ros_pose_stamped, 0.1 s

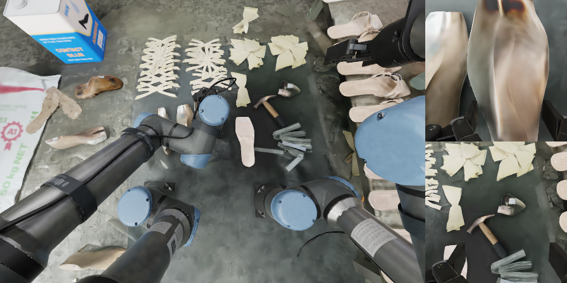R 379 -317 410, 46 -2 -89, -4 -100 0, 88. L 337 28 96, 27 9 -96, 30 -96 0, 70. Camera 88 -3 751, 23 2 -97, 2 -100 -2
right_pose: {position: {x: 0.3789, y: -0.3172, z: 0.4101}, orientation: {x: 0.971, y: -0.017, z: 0.237, w: 0.006}}
right_gripper: {position: 0.0876}
left_pose: {position: {x: 0.3367, y: 0.0283, z: 0.0957}, orientation: {x: -0.978, y: -0.148, z: -0.143, w: 0.024}}
left_gripper: {position: 0.0698}

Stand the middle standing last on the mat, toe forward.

left_pose: {position: {x: 0.3365, y: 0.0262, z: 0.0872}, orientation: {x: -0.978, y: -0.148, z: -0.142, w: 0.024}}
left_gripper: {position: 0.0295}
